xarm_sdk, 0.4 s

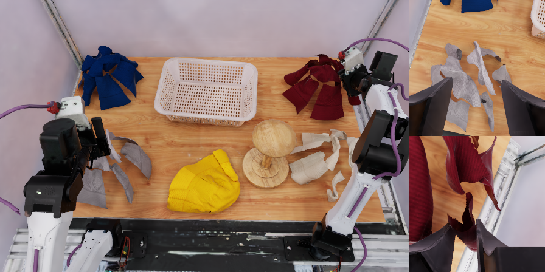R 539 -467 119, 79 9 -60, 38 -84 38, 25. L 216 327 281, 87 16 -46, 18 -98 -1, 60. Camera -170 13 951, 51 3 -86, 2 -100 -2
right.set_servo_cartesian([539.4, -467.3, 119.5, 147.7, -44.8, 48.5])
right.set_gripper_position(242)
left.set_servo_cartesian([215.7, 327.4, 281.1, -179.4, -62.6, 9.7])
left.set_gripper_position(589)

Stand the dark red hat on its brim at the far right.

right.set_servo_cartesian([537.8, -462.7, 95.2, 150.5, -44.9, 47.0])
right.set_gripper_position(0)
left.set_servo_cartesian([215.8, 327.4, 281.1, -179.4, -62.6, 9.7])
